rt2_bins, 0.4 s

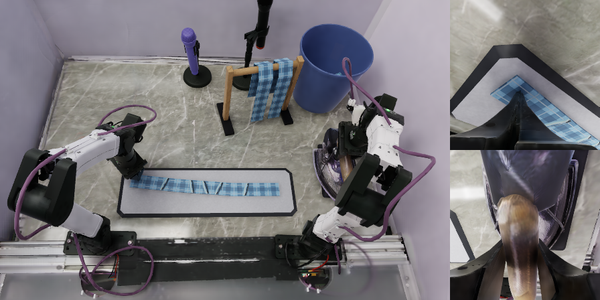R 270 -425 109, 30 5 -95, -2 -100 -6, 37. L 210 232 25, 13 12 -98, 70 -72 1, 0. Camera -217 -6 980, 49 -4 -87, 1 -100 6

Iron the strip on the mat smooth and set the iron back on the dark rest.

0 128 128 126 129 130 128 255 128 128 128 128 128 128 255
